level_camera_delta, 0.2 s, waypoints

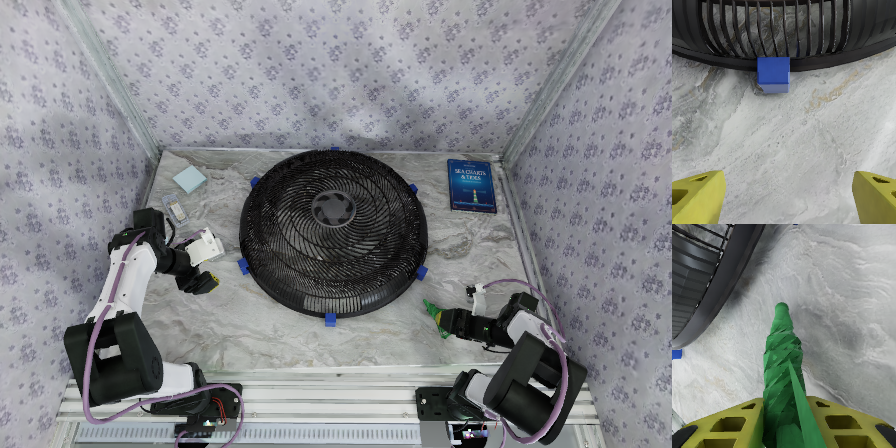R 288 931 278, -66 64 40, 72 69 6, 18. L -291 858 375, 43 87 23, 47 0 -88, 63. Camera 968, 2 86 51, 100 -2 0

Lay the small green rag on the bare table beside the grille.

R499500498499500501482 L500501501500500500501
